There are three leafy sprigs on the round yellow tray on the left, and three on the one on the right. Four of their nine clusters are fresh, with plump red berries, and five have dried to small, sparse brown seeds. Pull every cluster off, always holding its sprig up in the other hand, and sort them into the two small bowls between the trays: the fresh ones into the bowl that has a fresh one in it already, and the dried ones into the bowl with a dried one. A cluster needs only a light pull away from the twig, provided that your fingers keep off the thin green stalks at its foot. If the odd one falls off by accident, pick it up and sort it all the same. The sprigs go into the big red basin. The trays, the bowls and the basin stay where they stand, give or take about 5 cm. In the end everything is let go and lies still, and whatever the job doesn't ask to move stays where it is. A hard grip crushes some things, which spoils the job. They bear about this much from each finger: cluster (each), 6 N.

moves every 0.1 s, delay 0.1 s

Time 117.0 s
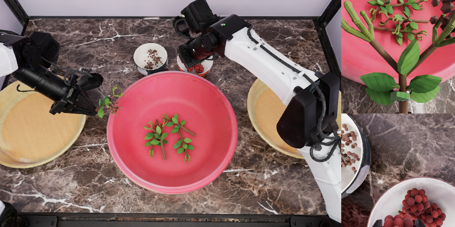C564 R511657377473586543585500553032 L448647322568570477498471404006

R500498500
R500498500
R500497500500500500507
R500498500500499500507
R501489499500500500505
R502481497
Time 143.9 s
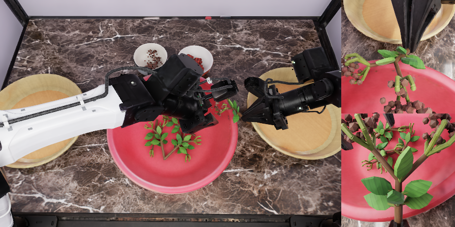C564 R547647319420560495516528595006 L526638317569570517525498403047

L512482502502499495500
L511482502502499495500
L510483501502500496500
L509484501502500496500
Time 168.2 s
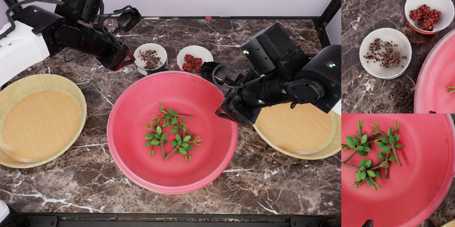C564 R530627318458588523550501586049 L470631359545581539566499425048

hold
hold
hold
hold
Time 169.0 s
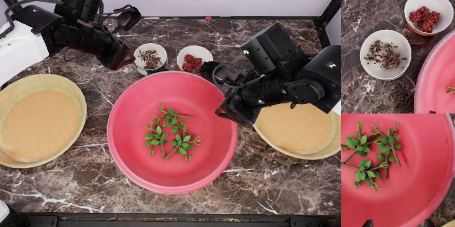C564 R530627318458588524550501586049 L470630359545580539566499425048

hold
hold
hold
hold
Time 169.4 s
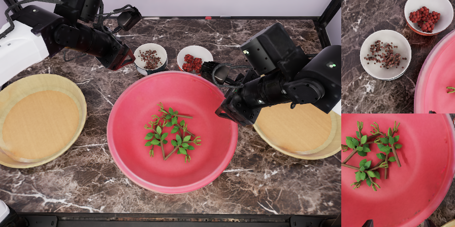C564 R530627318458588524550501586049 L470630359545580539566499425048

done
